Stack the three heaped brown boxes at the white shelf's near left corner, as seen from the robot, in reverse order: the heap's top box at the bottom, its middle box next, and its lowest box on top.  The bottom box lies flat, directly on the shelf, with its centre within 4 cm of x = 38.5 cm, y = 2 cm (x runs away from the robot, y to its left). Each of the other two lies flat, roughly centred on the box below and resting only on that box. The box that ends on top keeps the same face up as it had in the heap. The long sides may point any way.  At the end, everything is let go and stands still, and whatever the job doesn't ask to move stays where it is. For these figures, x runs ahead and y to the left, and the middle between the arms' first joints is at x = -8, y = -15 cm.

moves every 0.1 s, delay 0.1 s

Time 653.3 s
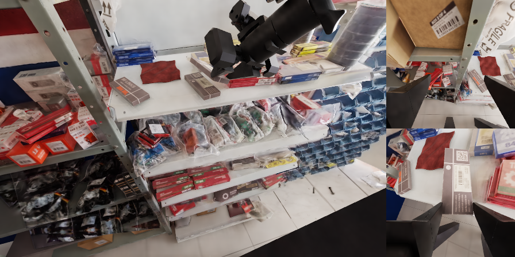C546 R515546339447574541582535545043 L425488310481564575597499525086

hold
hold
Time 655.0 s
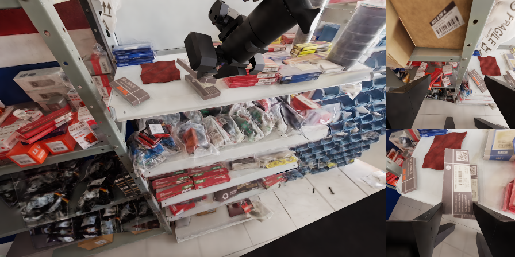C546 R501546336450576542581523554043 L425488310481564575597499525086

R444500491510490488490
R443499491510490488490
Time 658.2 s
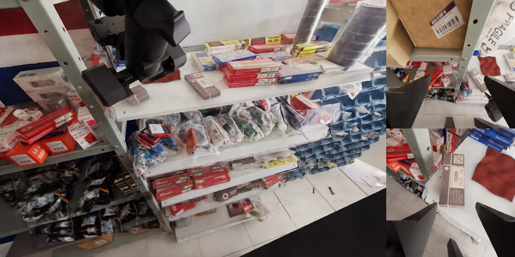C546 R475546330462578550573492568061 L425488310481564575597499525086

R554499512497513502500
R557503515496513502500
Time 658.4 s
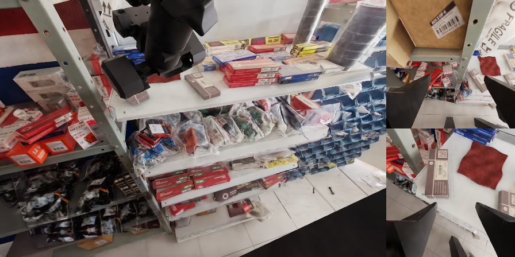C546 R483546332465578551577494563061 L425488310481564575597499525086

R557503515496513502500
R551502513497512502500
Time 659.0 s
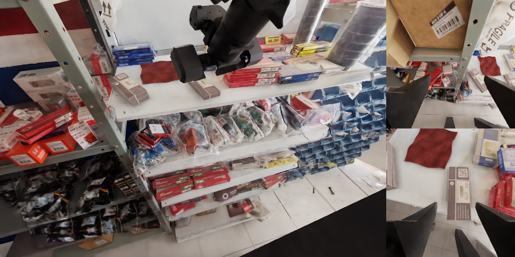C546 R509547339473580553589499546061 L425488310481564575597499525086

R504500501
hold
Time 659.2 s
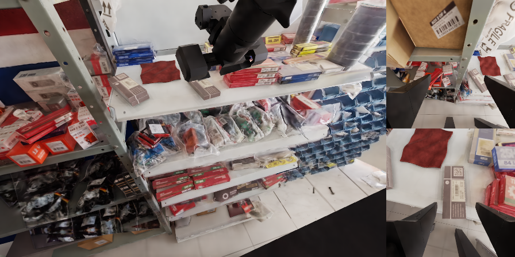C546 R510547340474580553589499545061 L425488310481564575597499525086

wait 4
R499512500500501502500
R498525500501501503500
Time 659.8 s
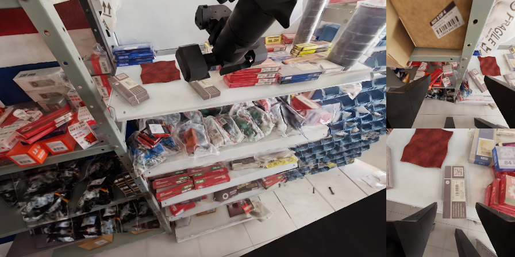C546 R510550340473580554590500545061 L425488310481564575597499525086

R496527504
R496523507
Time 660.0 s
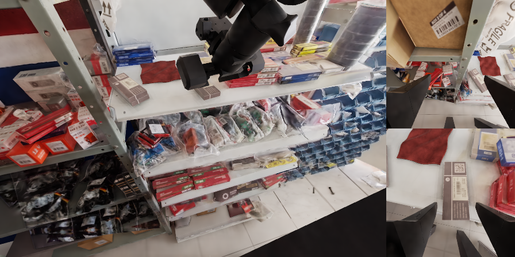C546 R509554340472579554590501544061 L425488310481564575597499525086

R498513505
R499505502
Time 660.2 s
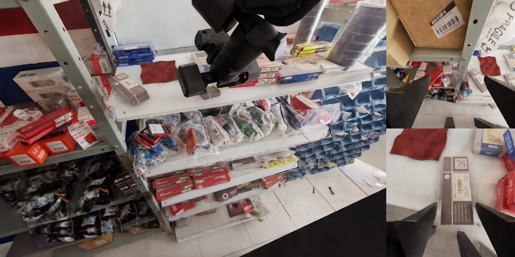C546 R509557341472579555590502544061 L425488310481564575597499525086

R499502500500500500460
R500501500500500500460
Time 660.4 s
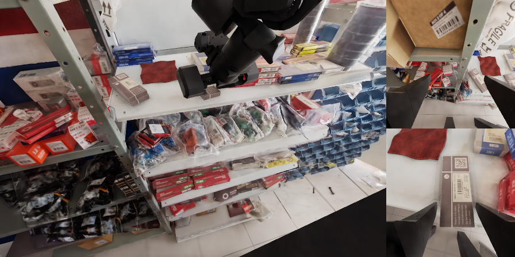C546 R509557341472579554590502544047 L425488310481564575597499525086

R500501501500500500460
R500501501500500499460
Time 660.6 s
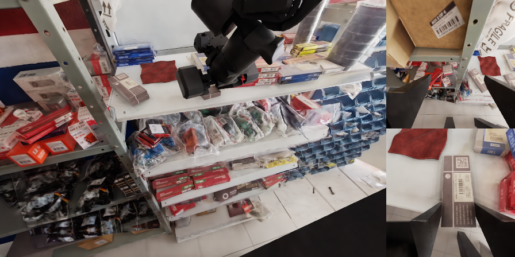C546 R509557341472579554590502544045 L425488310481564575597499525086

R499499500501500500460
R500500500500500500460
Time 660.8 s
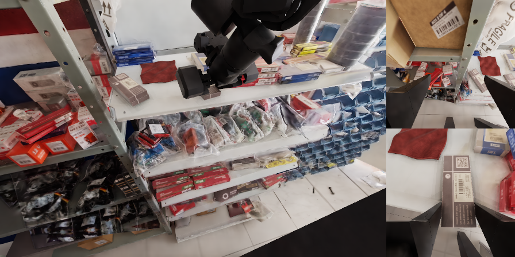C546 R508557341472579555590501544045 L425488310481564575597499525086

R500493500
R499486500
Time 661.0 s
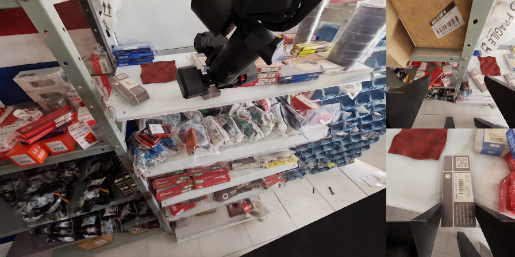C546 R509556341472580554590501544045 L425488310481564575597499525086

R495480498
R492475498
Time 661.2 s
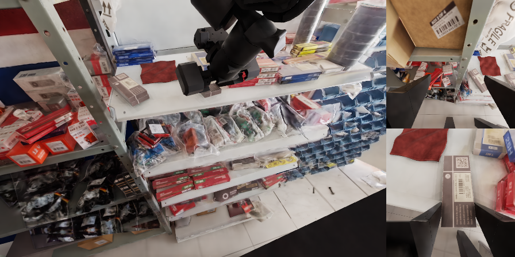C546 R508554341472580554590501544045 L425488310481564575597499525086

R492479497
R493484498
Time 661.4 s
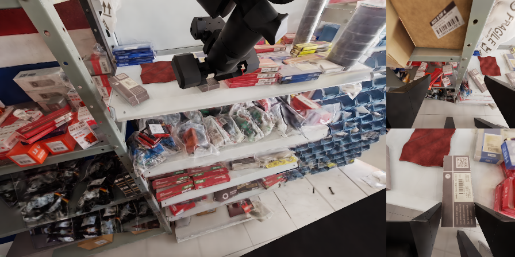C546 R506549340472580554590501544045 L425488310481564575597499525086

R496492499
R498496500
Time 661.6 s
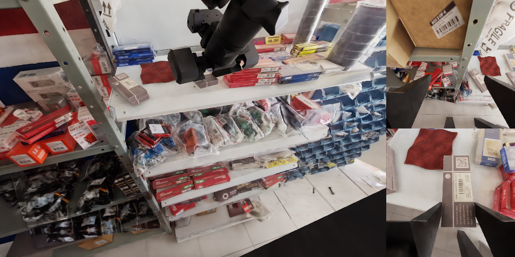C546 R505548340472580554590501544045 L425488310481564575597499525086

hold
hold
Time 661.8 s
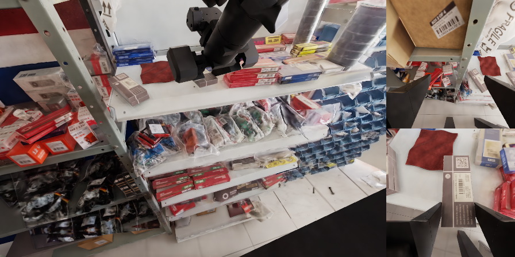C546 R505547340472579554590501544045 L425488310481564575597499525086

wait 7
R488498498501497500490
R476497496501495499490
R457495494501492499490
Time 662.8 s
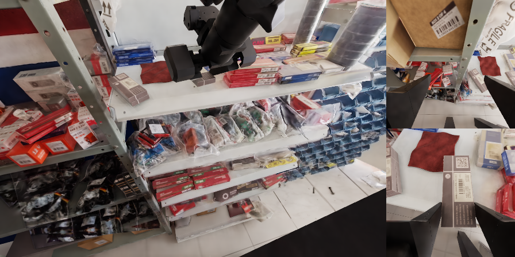C546 R498546339470579554588501548045 L425488310481564575597499525086

R445494491501489498490
R437492490502487498490
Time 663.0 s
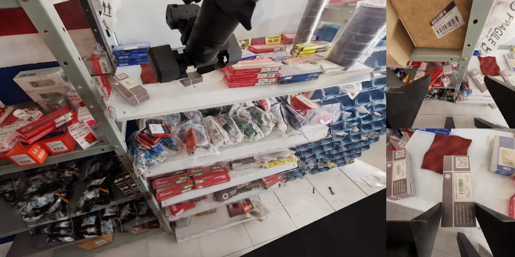C546 R486545337467579552584499555045 L425488310481564575597499525086

R435492490502487498490
R439497492501489499490
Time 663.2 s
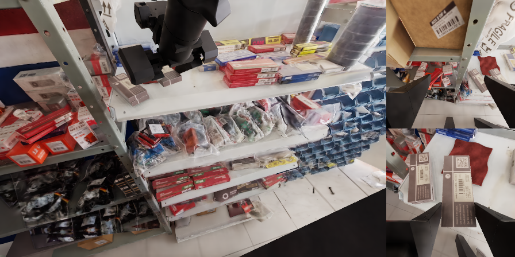C546 R473544335463579550578497562045 L425488310481564575597499525086

R444503494501490499490
R464514498500494499490
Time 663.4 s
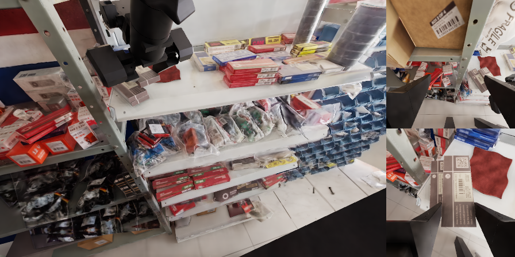C546 R463546334461579548574496567045 L425488310481564575597499525086

R482520502
R494515503
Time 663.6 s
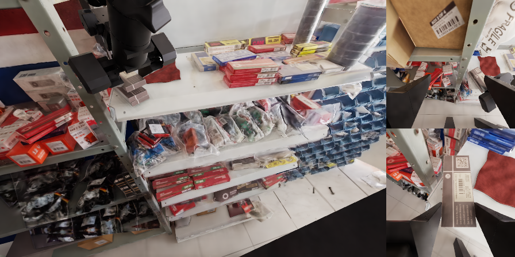C546 R461549334461579547573496568045 L425488310481564575597499525086

R497507501
R499500500500500500517
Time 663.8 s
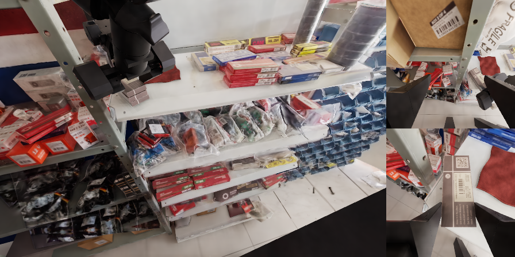C546 R460551335461579547573496568045 L425488310481564575597499525086

R499501499500499500517
R500500500500500500516
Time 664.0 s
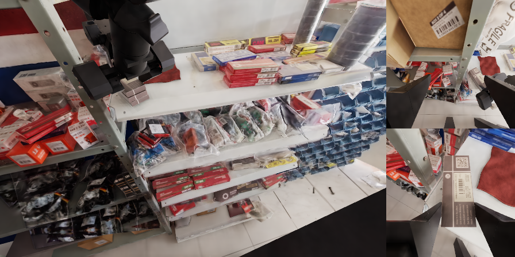C546 R460550335461579547573496568061 L425488310481564575597499525086

hold
hold
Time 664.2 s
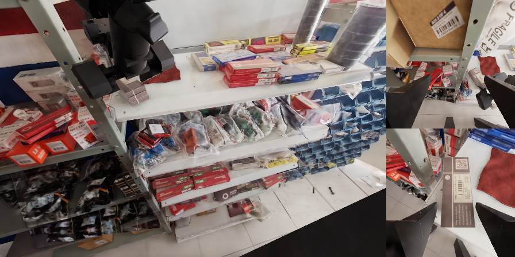C546 R460550335461579547574496568061 L425488310481564575597499525086

hold
hold
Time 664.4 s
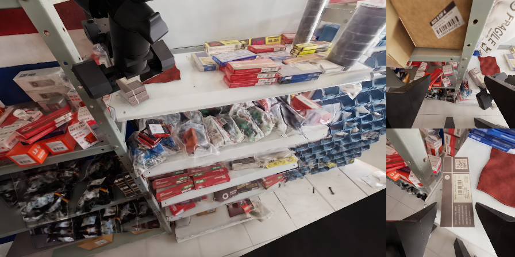C546 R460550335461579547574496568061 L425488310481564575597499525086

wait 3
R502493496
R505486493
R512478488
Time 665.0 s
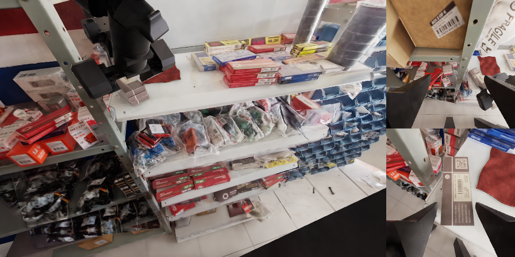C546 R461548334461579547573496568061 L425488310481564575597499525086

R517471486
R522474484
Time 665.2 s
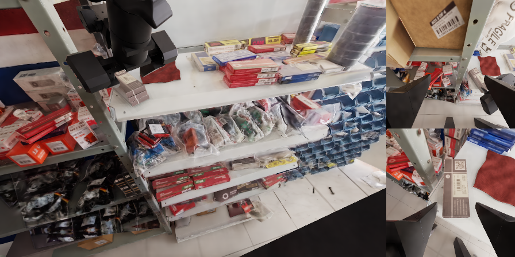C546 R464542331461579547573496568061 L425488310481564575597499525086

R525478485
R520486489
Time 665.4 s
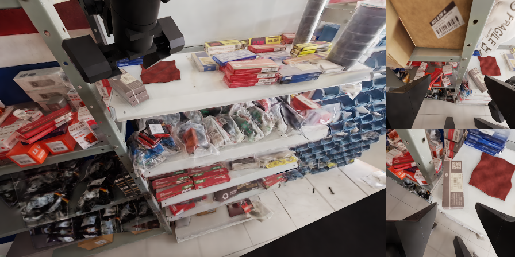C546 R470537327461579547573496568061 L425488310481564575597499525086

R514490492
R507495496
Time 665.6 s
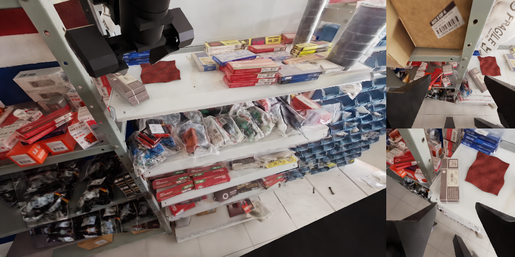C546 R472535326461579547573496568061 L425488310481564575597499525086

R503499498
hold
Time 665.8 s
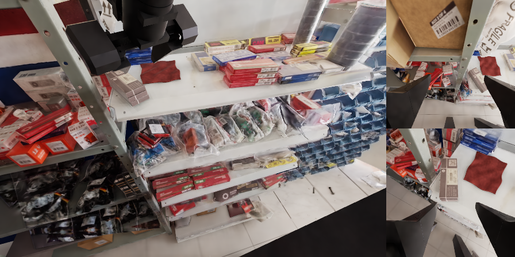C546 R473534326461579547573496568061 L425488310481564575597499525086

hold
hold
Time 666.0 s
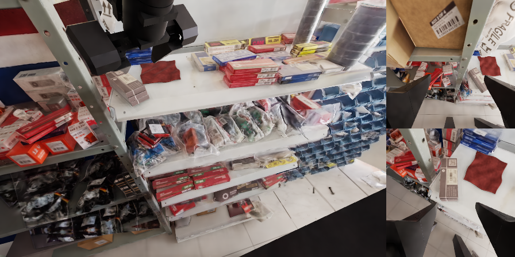C546 R473534326461579547573496568061 L425488310481564575597499525086

hold
hold
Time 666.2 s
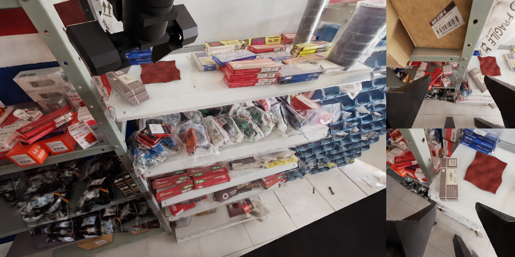C546 R473534326461579547573496568061 L425488310481564575597499525086

hold
hold
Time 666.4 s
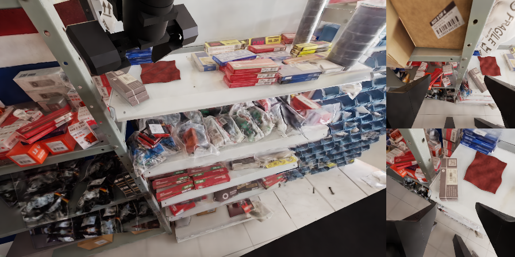C546 R473534326461579547573496568061 L425488310481564575597499525086

hold
hold
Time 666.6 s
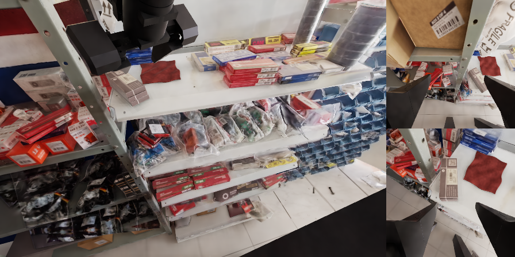C546 R473534326461579547573496568061 L425488310481564575597499525086

hold
hold
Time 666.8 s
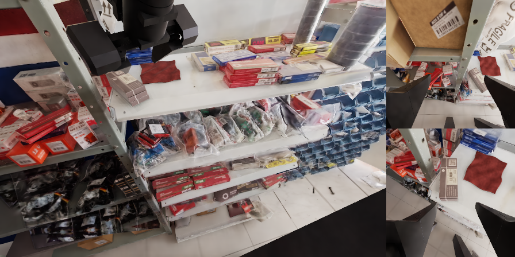C546 R473535326461579547573496568061 L425488310481564575597499525086

hold
hold
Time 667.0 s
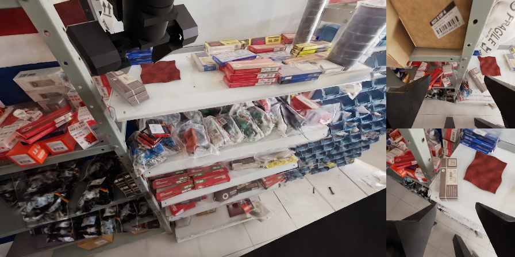C546 R473535326461579547573496568061 L425488310481564575597499525086

done
